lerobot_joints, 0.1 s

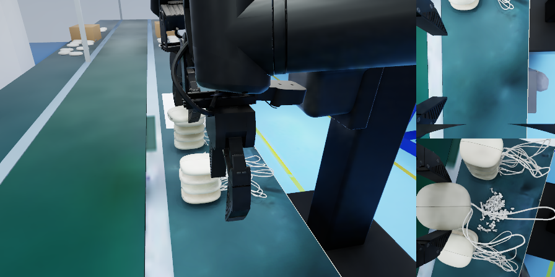R joints -120 -13 125 -96 -11 -31 61, 361 31 178, 0 0 -100, -26 97 0, 88. L joints -124 75 -126 -99 -11 -67 -76, 340 390 175, 1 3 -100, 1 100 3, 108. Camera 438 744 492, -17 -87 -47, -98 19 1
{"right_j1.pos": -119.6, "right_j2.pos": -12.9, "right_j3.pos": 124.7, "right_j4.pos": -95.6, "right_j5.pos": -10.7, "right_j6.pos": -31.3, "right_j7.pos": 60.8, "right_grip.pos": 82, "left_j1.pos": -124.1, "left_j2.pos": 75.3, "left_j3.pos": -126.0, "left_j4.pos": -99.3, "left_j5.pos": -10.8, "left_j6.pos": -66.7, "left_j7.pos": -76.0, "left_grip.pos": 100}

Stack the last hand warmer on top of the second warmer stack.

{"right_j1.pos": -114.7, "right_j2.pos": -9.9, "right_j3.pos": 119.0, "right_j4.pos": -92.8, "right_j5.pos": -12.9, "right_j6.pos": -24.6, "right_j7.pos": 66.5, "right_grip.pos": 69, "left_j1.pos": -124.1, "left_j2.pos": 75.3, "left_j3.pos": -126.0, "left_j4.pos": -99.3, "left_j5.pos": -10.8, "left_j6.pos": -66.7, "left_j7.pos": -76.0, "left_grip.pos": 100}
